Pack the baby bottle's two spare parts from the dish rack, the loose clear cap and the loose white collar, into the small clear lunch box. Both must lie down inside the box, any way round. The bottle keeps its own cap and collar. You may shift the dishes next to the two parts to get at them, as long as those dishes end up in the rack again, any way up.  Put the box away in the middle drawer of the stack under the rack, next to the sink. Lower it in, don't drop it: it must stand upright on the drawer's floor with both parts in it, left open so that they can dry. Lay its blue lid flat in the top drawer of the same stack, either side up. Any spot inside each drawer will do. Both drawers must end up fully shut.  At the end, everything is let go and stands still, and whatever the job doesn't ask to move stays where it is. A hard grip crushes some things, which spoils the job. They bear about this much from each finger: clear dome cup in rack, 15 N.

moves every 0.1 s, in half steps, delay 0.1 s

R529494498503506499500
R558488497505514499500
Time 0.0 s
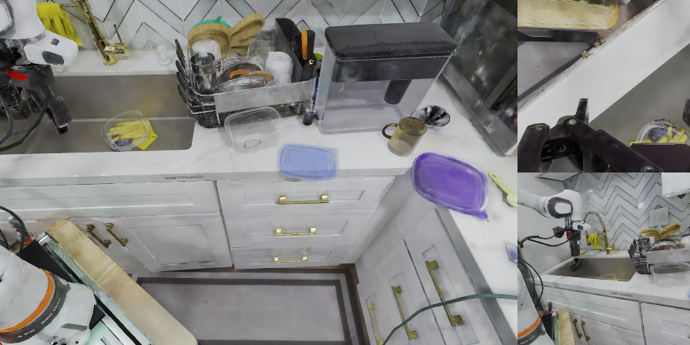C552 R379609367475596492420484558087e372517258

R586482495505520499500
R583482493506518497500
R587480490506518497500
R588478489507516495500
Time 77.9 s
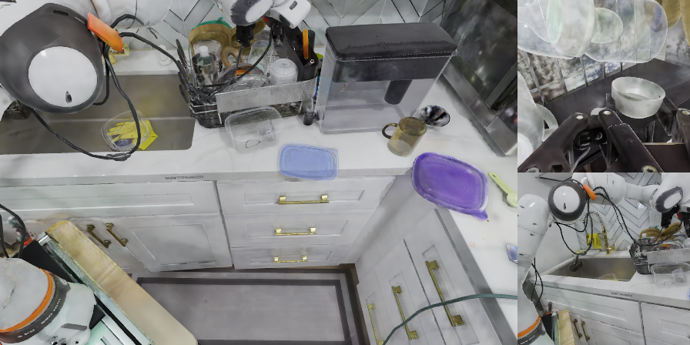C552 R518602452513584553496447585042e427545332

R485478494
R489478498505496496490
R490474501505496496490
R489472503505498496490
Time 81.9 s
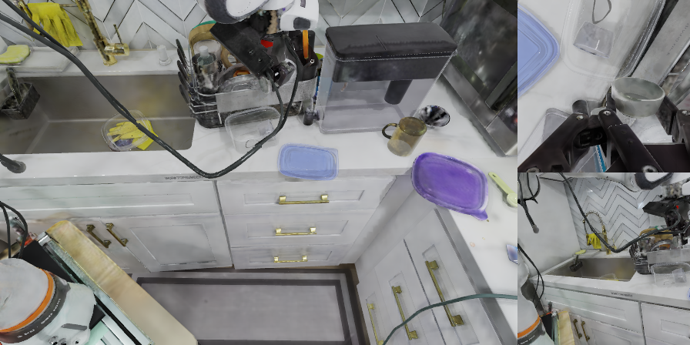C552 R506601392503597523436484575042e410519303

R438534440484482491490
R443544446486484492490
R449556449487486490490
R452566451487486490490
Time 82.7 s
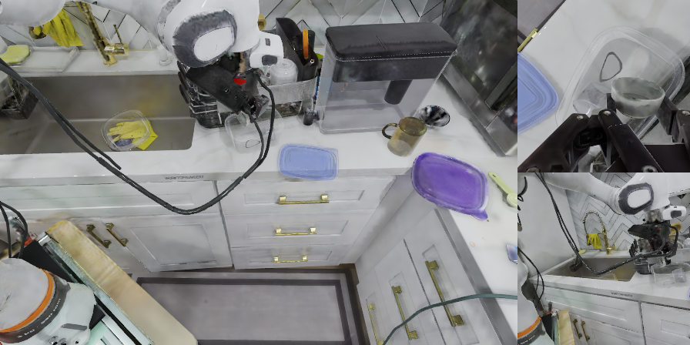C552 R493620383504599515426493567042e405516299

R500546493496498495490
R503540495
R503538495
R502536497
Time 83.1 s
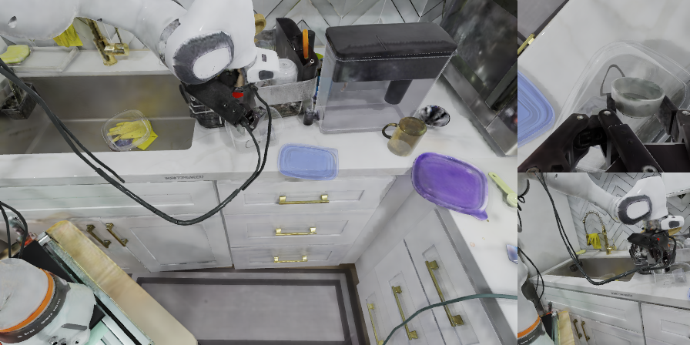C552 R492627383505599514426494567042e406517301

R502530497
R504524498
R504522498
R503520499
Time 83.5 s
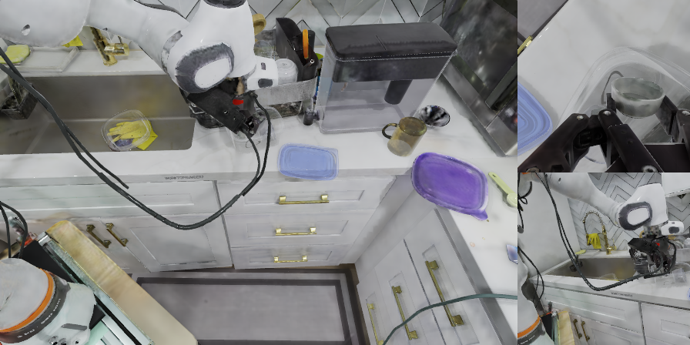C552 R492631383505599514426495567042e407518302

R501520498
R501518498
R501514498
R501508498
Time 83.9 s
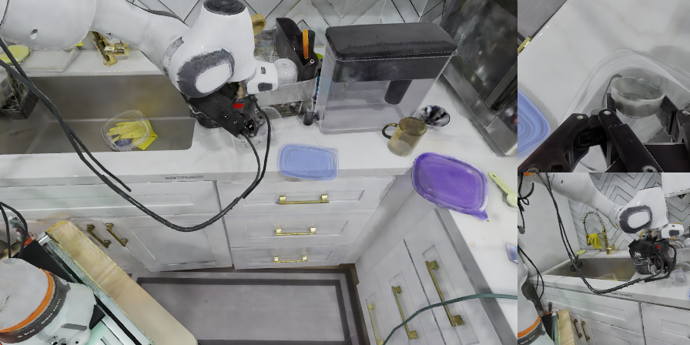C552 R492633383506599514426495567042e408518303

R502504497499500497514
R502502497499500497510
R502502497498500499510
R500502496498500499505
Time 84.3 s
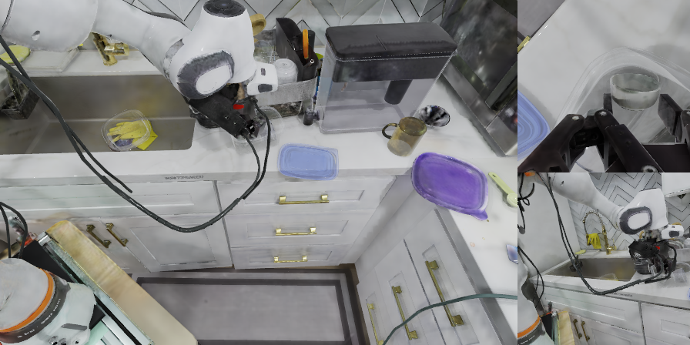C552 R493634383506599514426495567053e408518303

R500500496
R500500496
R503500495
R503500495
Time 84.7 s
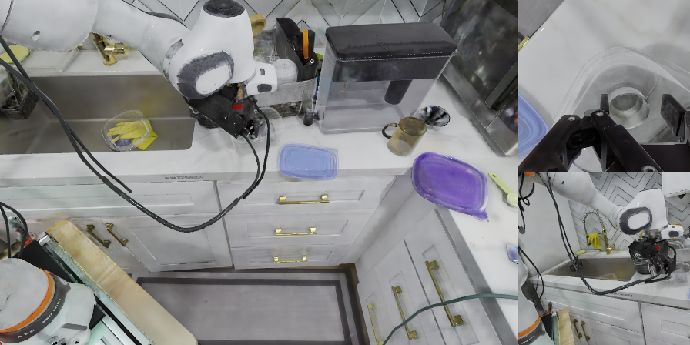C552 R492634383506599514426495567053e408518303

R503500495
hold
hold
hold
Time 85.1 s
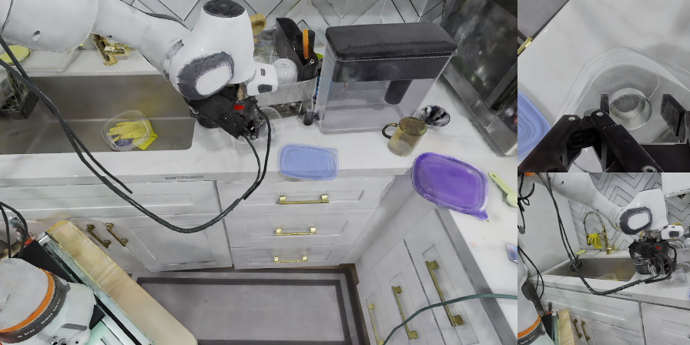C552 R493634383506599513426496567053e408518303

hold
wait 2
R497450494
R494402487
R501364466501504503500
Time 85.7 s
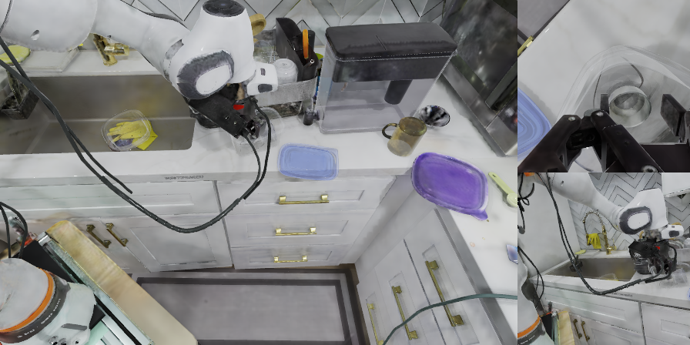C552 R493631382507599513426497567053e406517301

R507342448502508504500
R523382428503518506500
R535430416504526509500
R541474413503532511500
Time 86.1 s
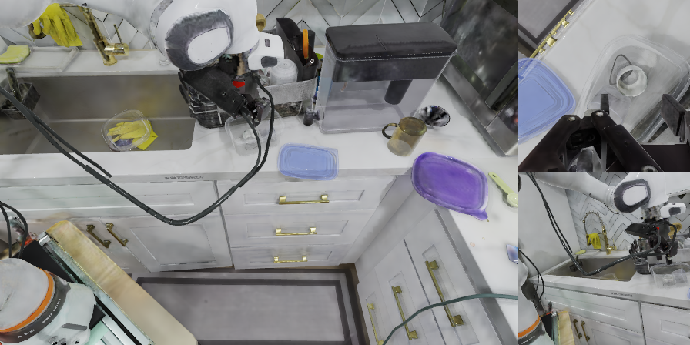C552 R497612374507599515431495572053e402515294

R544502417504534514500
R543510423507536516500
R539510430509536517500
R540510431509536517495
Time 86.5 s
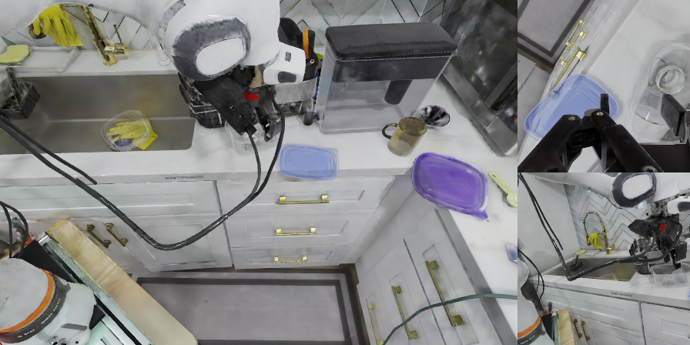C552 R505612360506599515445491583053e402514291

R542512432509538517495
R542510436509536517495
R546512437511536518500
R551512437512536516500
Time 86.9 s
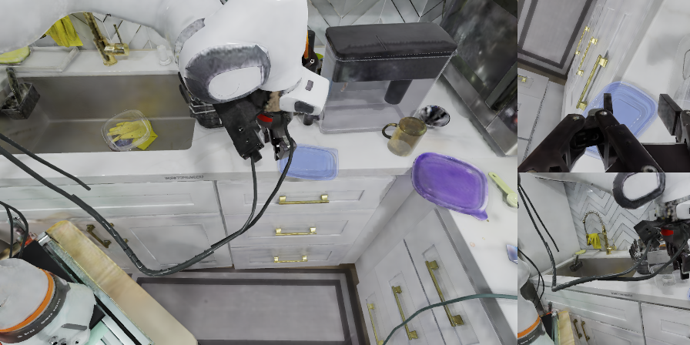C552 R511614348504599517462486591047e404515290

R551510440512536516500
R554522443512534516492
R554534448514534515492
R554544451514534515494
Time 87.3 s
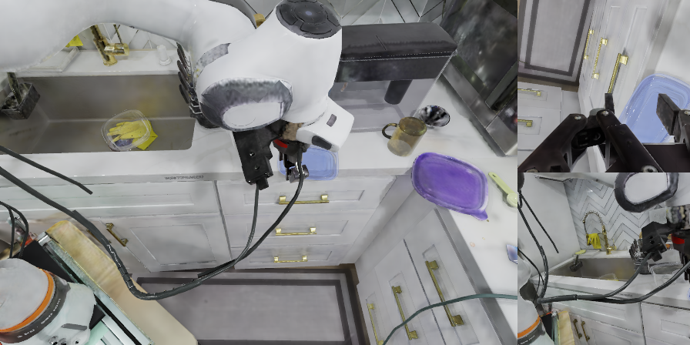C552 R518618337502598521479480596038e408516290

R541536469512524512500
R539548481513518510500
R538560494517514507500
R540576495519512507500
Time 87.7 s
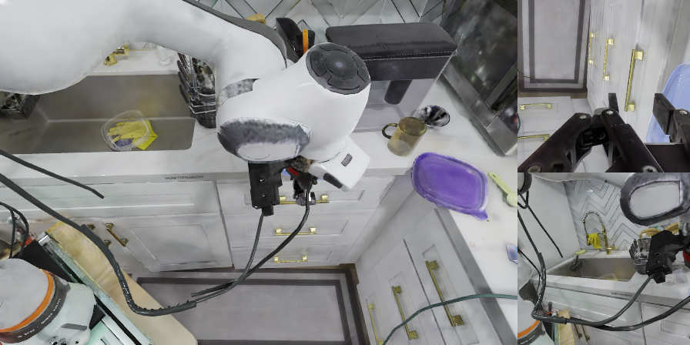C552 R522625331499597525493475597038e413518292

R538568494517508503500
R533576499515504502492
R530580508516502500492
R526588515519500499493
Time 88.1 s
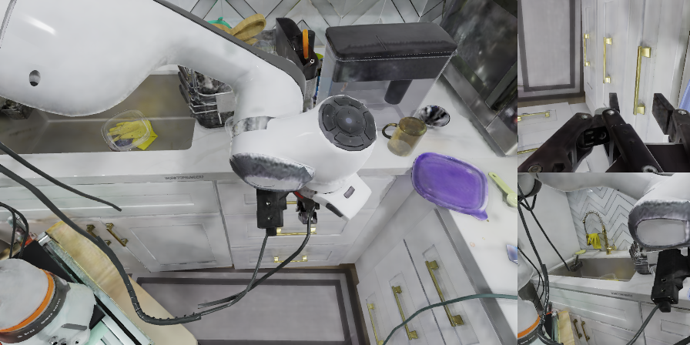C552 R525636329498595531498469595030e420521295

R522574513517498498500
R521578515517498498500
R520582517517498498500
R521588519520498498500
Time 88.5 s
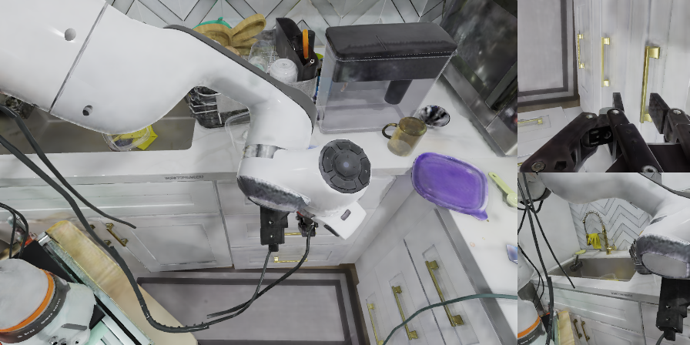C552 R526648330498593536499464593030e426525298

R522574518517498498500
R524580519518498497500
R527582521518498497500
R529590522521498496500
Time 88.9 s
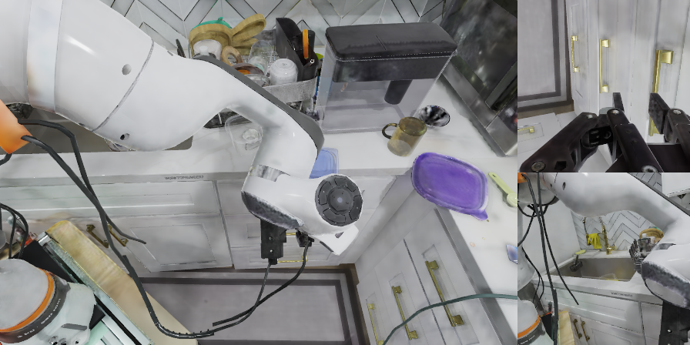C552 R526660331497591541499458591030e433530300

R527576518518498497500
R528580519518500497500
R528584523520500498500
R531592527521500496500
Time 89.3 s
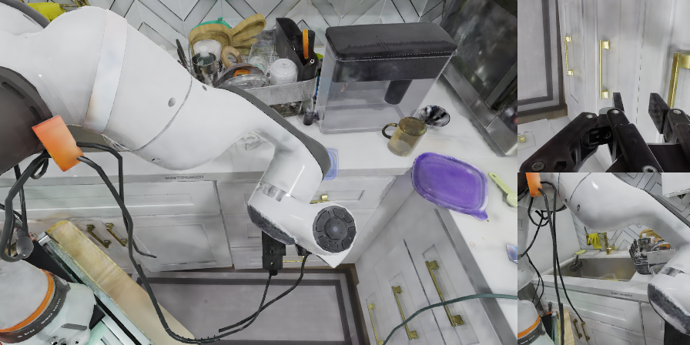C552 R526672331497588547499453588030e440536301

R530578524519500495500
R529582526519500495500
R530584529521500496500
R529590533524500495500
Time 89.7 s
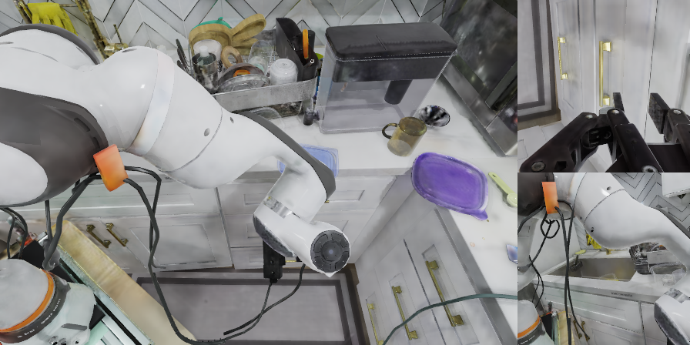C552 R527684333496586552498448586030e447544302

R528576531521502496500
R527580532521502496500
R528582535523502497500
R529588542525502496500
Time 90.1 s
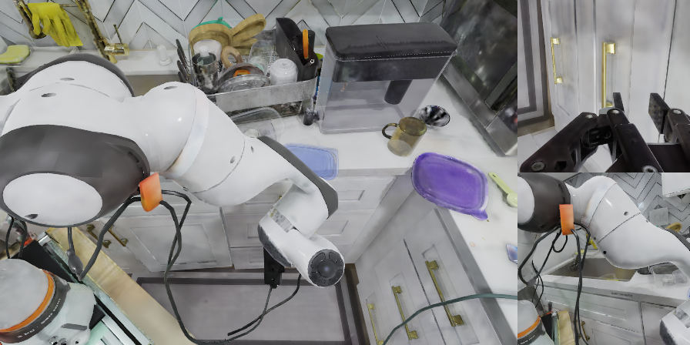C552 R527696336496582556498444583030e453553301

R527574537524502495500
R526578538524502495500
R527578541525502496500
R527582546527502497500
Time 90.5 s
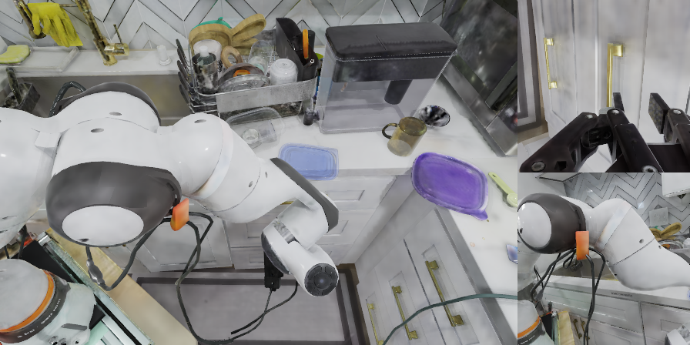C552 R528708339496579561498439579030e459563301

R527570541525502496500
R526566538525504496500
R527556537524504495500
R528546535524504495500
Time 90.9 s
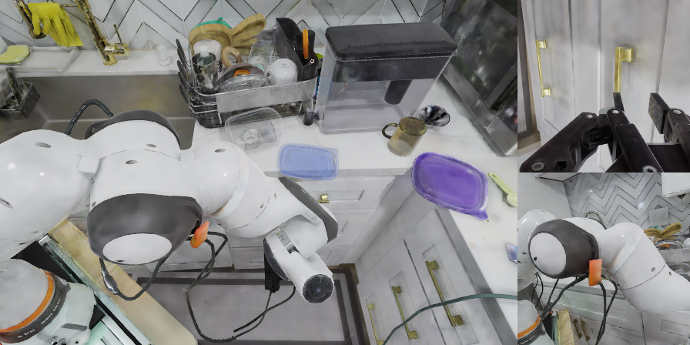C552 R528719343495575566498434575030e463573300

R527538532521504496500
R527530530519504495500
R526522527519504495500
R523518525519504495500
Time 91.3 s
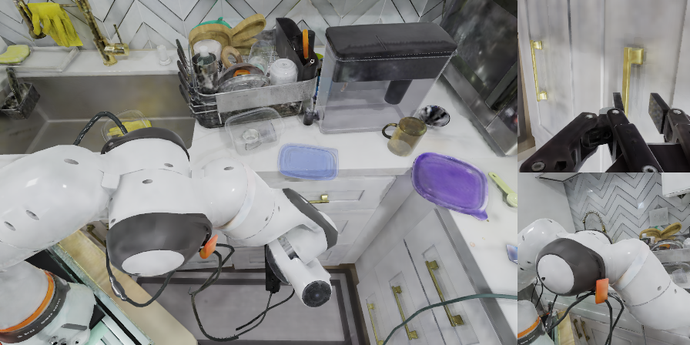C552 R528725345494573568498432573030e464580299

R522514522519506495500
R522514522516506496500
R522514522516506496500
R520510521516504496500
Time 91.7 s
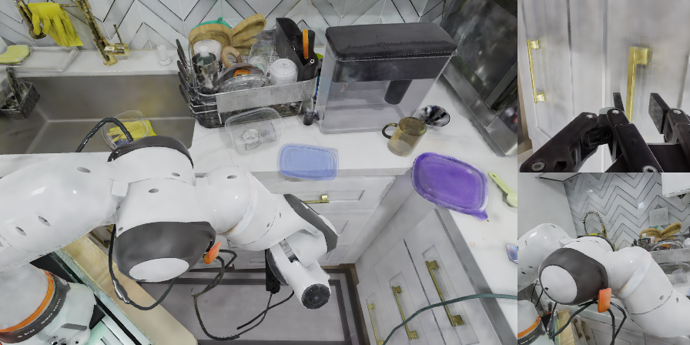C552 R529728346494572569498430572030e465583299

R518504520516504496500
R520500517515504495500
R519496516515506495500
R519492516514506496500
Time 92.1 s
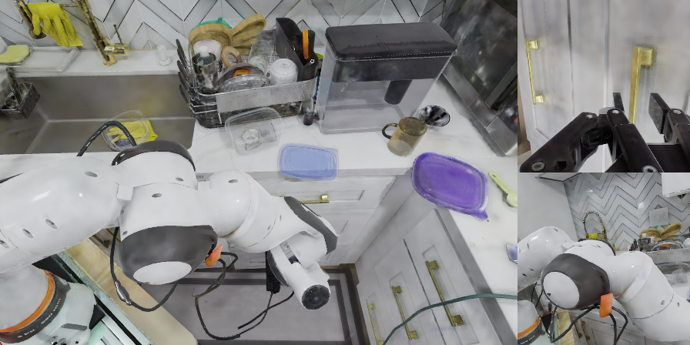C552 R529729346494571570498430571030e465586298

R517492515514506496500
R515494511511504497500
R510498506508502498500
R505500503
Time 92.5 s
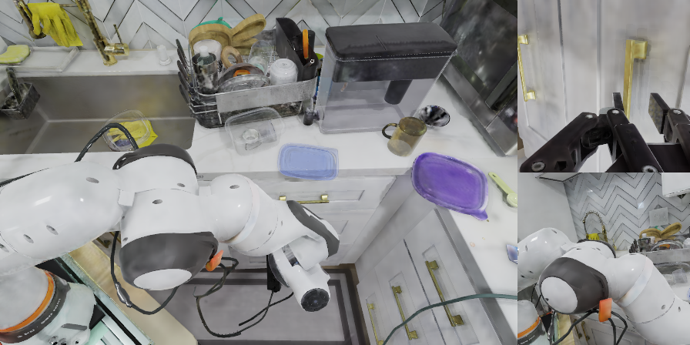C552 R531728348497567574498426567030e466587297

hold
hold
hold
hold
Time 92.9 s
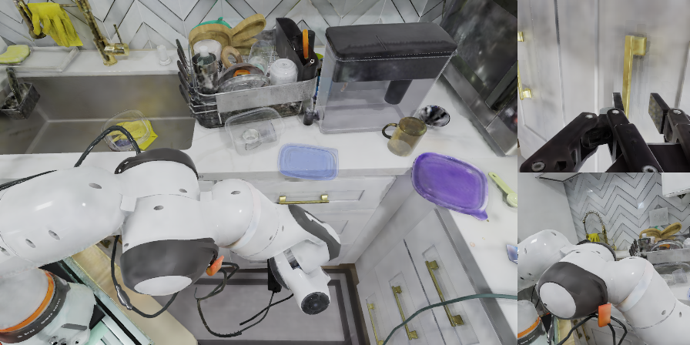C552 R531728348497566575498425566030e466588296

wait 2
R497518517
R496534535
R495550553
R498564563
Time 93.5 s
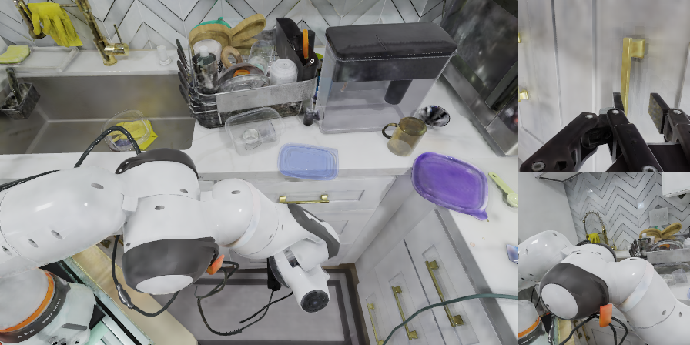C552 R530730352496566575498425566030e466590297

R503554546
R508538526496504500500
R512522507496506500470
R514508499497506501470
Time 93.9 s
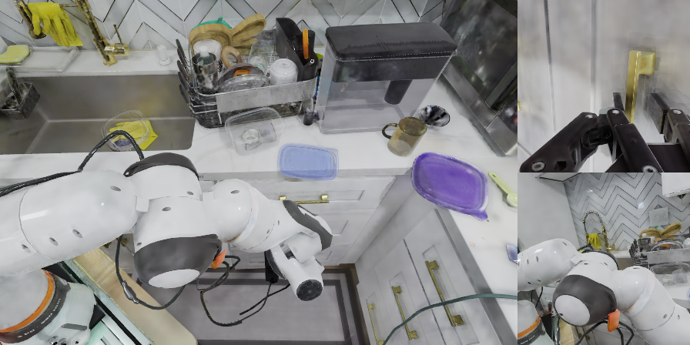C552 R529736358496566575496425566028e465595300

R512504500497504501473
R510504499496504502482
R508500502499504502490
R508500502497502501490
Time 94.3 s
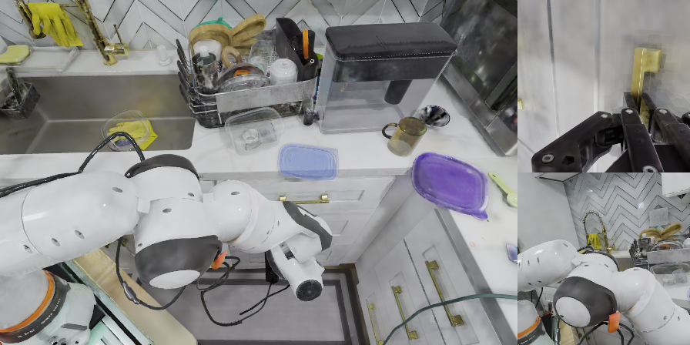C552 R530737357497566575497425566011e465596300

R508500502497502501490
R508500502
R508500502
R508500502
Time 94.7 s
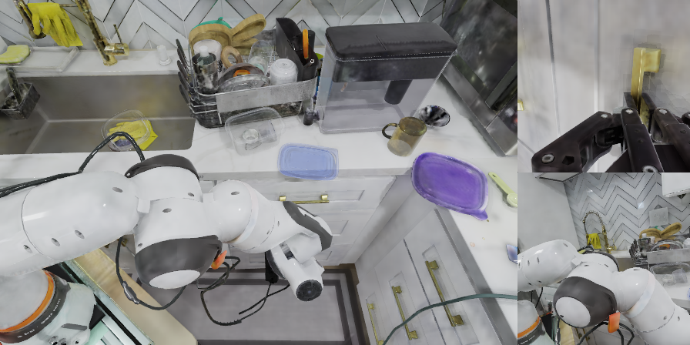C552 R530737357497566575499425566010e465596300

R508500502
R509500473
R510500443
R510500415
R511500386
R512500361
R513500348
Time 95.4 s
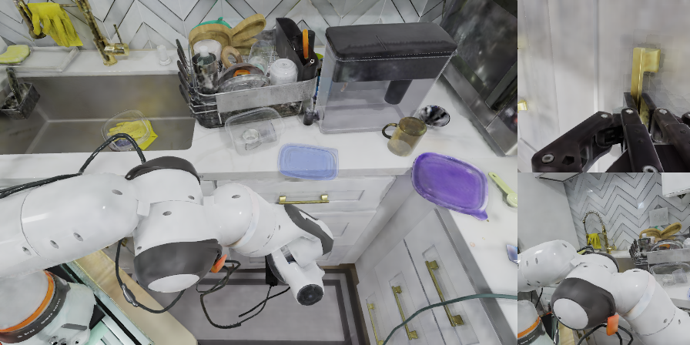C552 R530736352496565576499424565010e466596297

R513500339
R513500339493502496490
R513500348493502496490
R514500353493502496490
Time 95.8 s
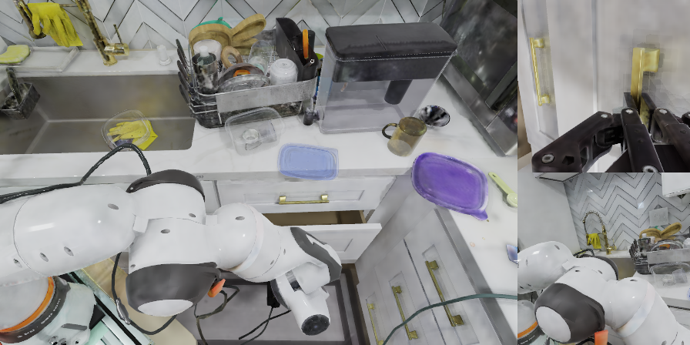C552 R530736335495564576500424564010e467596290

R514500357493502496490
R513500362491502495490
R513500362492502493490
R513500362494502494490
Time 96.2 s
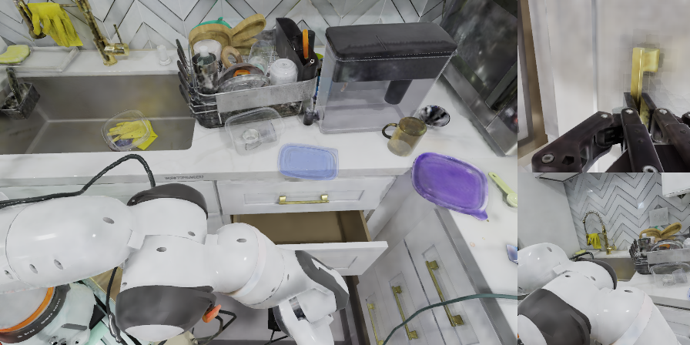C552 R530736321496565576500424565010e468595283

R515500363494500494490
R515500363494500494490
R515500363496500495490
R515500367496500495490
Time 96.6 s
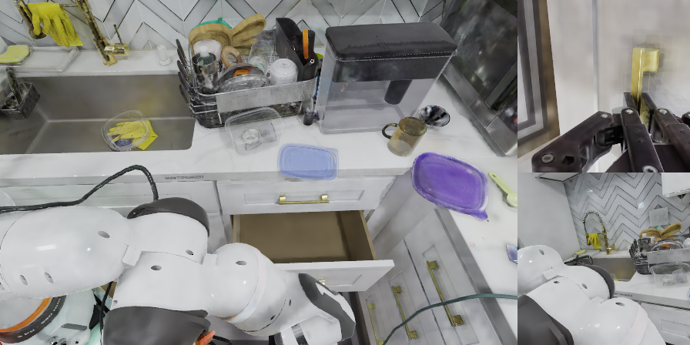C552 R531736305496566575500425566011e467596276

R516500370
R515500372
R515500379
R515500402
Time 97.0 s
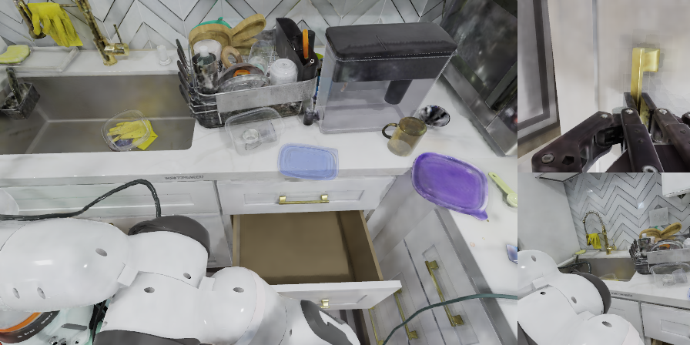C552 R531736290497566575500425566010e467597270

R515500414
R516500426
R515500435
R514500441
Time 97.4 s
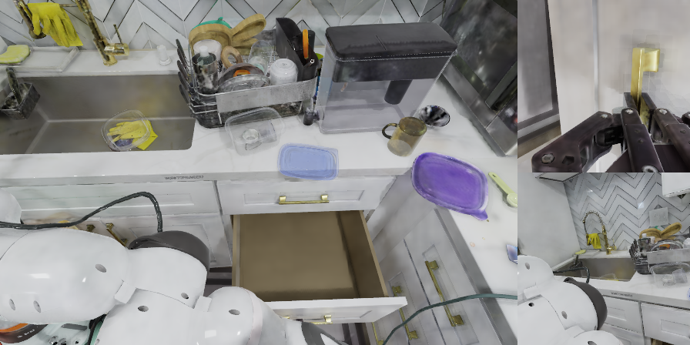C552 R531736281497566575500425566010e466599266

R513500445
R514500448
R515502451
R515502451
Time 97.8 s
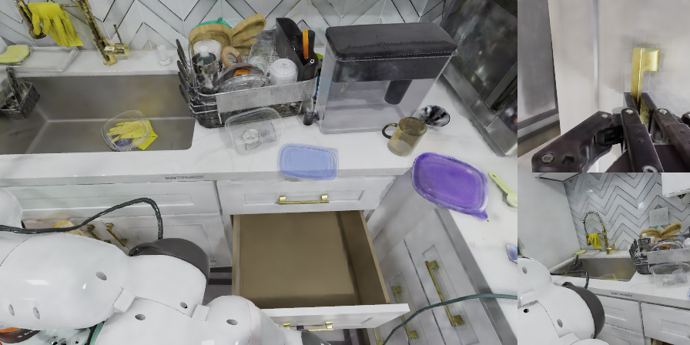C552 R531736278497566575500425566010e466600264

R515502451
R514502452
R514502457
R515502462
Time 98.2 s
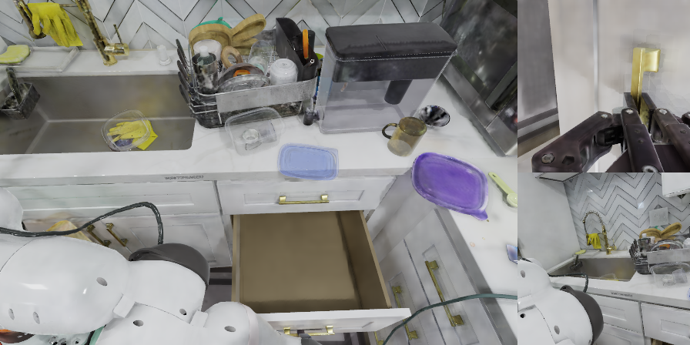C552 R531736275496566575499425566010e465602263

R514502469497500498518
R514502471497500498518
R513502473497500498518
R500502479500500500510
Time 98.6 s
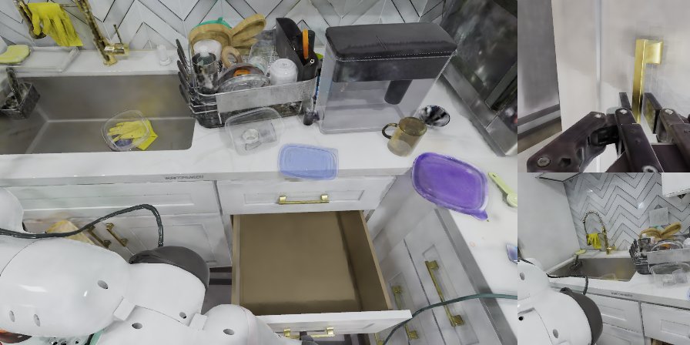C552 R535736273498567574498426567027e465603262

R487504486
R483504493
R484500500
R486500504
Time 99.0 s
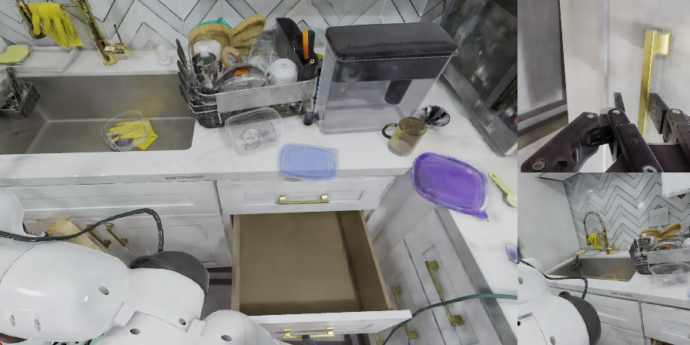C552 R535737271499567574499426567029e465604261

R488498505
R491498504
R491498504
R494498503
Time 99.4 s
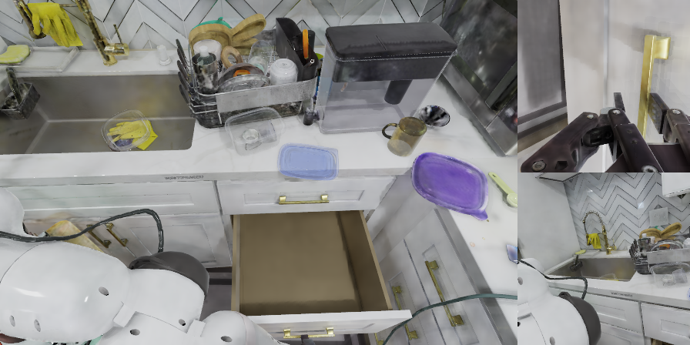C552 R534737271498567574499426567029e464604261

R496498502
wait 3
R494468490482500499500
R491436476466500499500
R487416479451498497500
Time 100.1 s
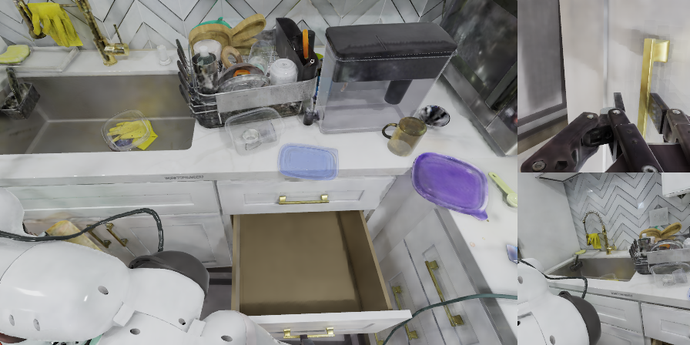C552 R533736269497570572500428570029e465599264

R487400490444498497500
R482396503440498495500
R474402508439500497500
R466394510440502500500
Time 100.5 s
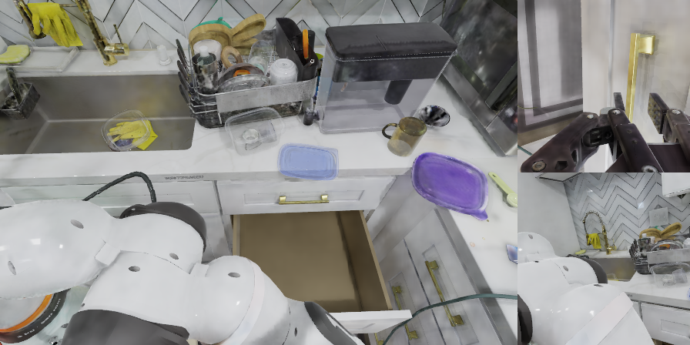C552 R534725268498587550496450587029e466581277

R464382509440502500500
R466356515448504498500
R468336523455504497500
R470332552470506496500
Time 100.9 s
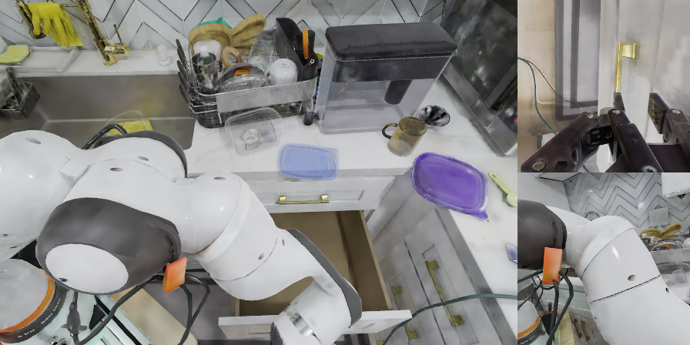C552 R530710270497597524495476597029e460563293

R471338573479506497500
R475368587489506496500
R478396589494504494500
R482420587499504495500
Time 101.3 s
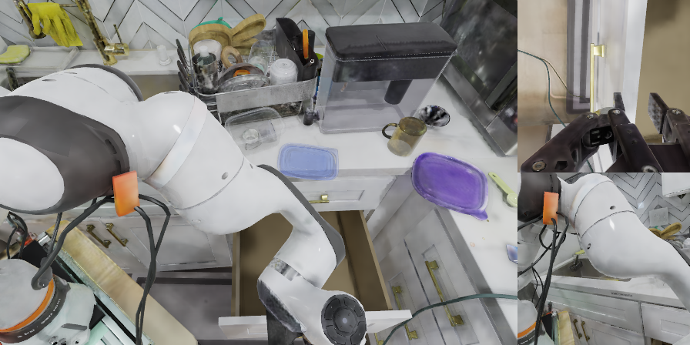C552 R527691282497599516496484599029e450548303

R488442560499504495500
R492434574
R494422594500504496500
R493398614502504497500
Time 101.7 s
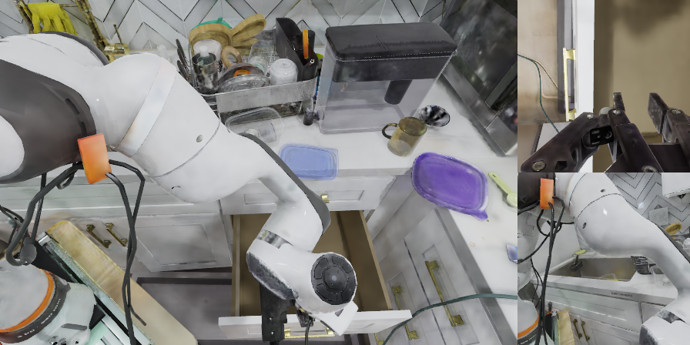C552 R525684293497599516496484599029e442540307

R491382627503504495500
R484362618505504496500
R481350605506504497500
R478336582511504497500
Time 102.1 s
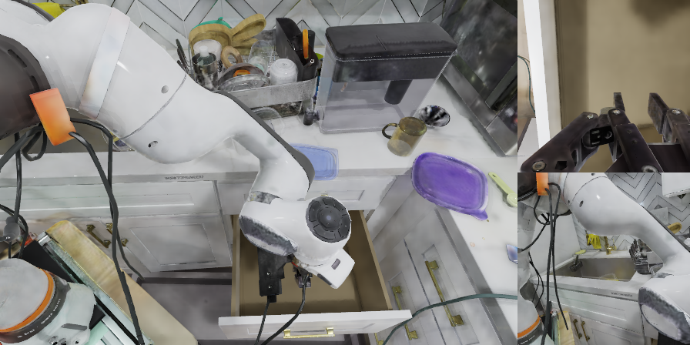C552 R524669311498599515496485599029e432532308

R476328565511504497500
R474322549511504497500
R478366534510504499500
R476364533510504499500
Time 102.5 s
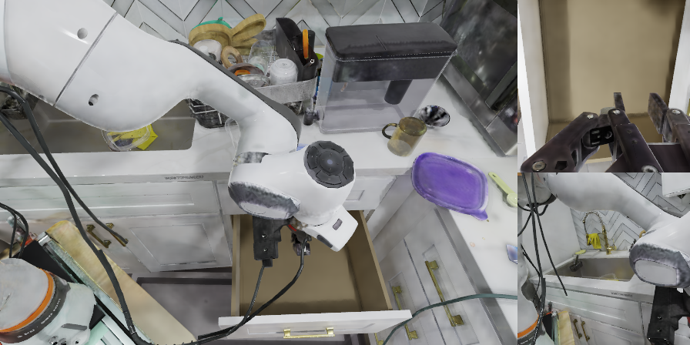C552 R521647319498598518496482598029e421523302

R473366542510500499500
R471352557508498498500
R464354590509492496500
R458364612509486496500
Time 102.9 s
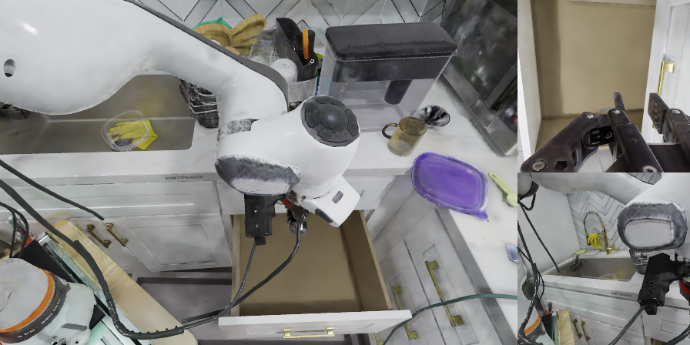C552 R517631325497598521494479598029e412517294

R459400617508482498500
R466432614505482499500
R471458606504482498500
R484472579501486498500
